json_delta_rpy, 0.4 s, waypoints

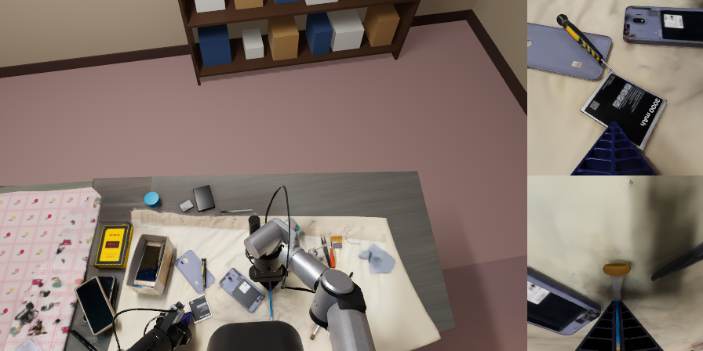R 345 -65 18, -25 0 -97, 1 -100 0, 5. L 278 201 15, 61 -46 -64, -60 -80 0, 0. Camera 65 -45 1320, 48 -2 -88, -5 -100 -1

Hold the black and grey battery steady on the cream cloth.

{"right": {"position": {"x": 23.7, "y": 54.3, "z": 50.8}, "rotation": {"roll": 3.8, "pitch": -8.0, "yaw": -4.2}, "grip": 0.00}, "left": {"position": {"x": 0.1, "y": 0.0, "z": 0.0}}}
